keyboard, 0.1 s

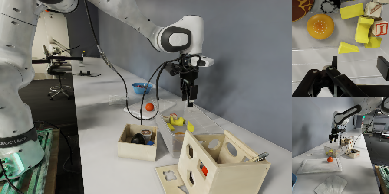R 200 232 621, 10 99 4, -10 -3 100, 68. Camera 374, 2 33 94, 100 -5 0

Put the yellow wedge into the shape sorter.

-
